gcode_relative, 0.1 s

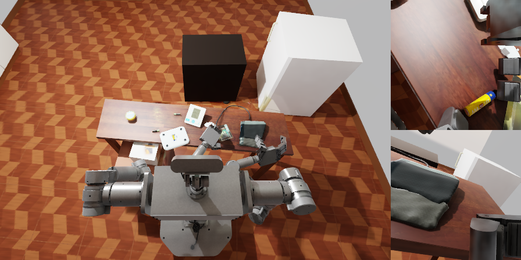R 361 -437 116, 94 -2 -35, 12 95 27, 123, tips -60 -29 152, -103 -170 146, -78 -189 142, -6 -90 64. L 424 -110 16, 7 6 -100, 99 -15 6, 52, tips -57 81 130, -66 140 126, -44 166 129, -11 105 32. Camera -151 7 1247, 46 -1 -89, -1 -100 0

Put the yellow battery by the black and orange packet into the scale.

T1 G91 G1 X0.0 Y0.0 Z0.0 A0.0 B0.0 C0.0 S123.1
T2 G91 G1 X0.1 Y0.5 Z-1.3 A-0.2 B0.0 C0.5 S43.0
T2 M100 (thumb) 0.1 3.0 -2.6
T2 M100 (index) 2.1 -4.7 -1.7
T2 M100 (middle) 2.5 -5.5 -0.8
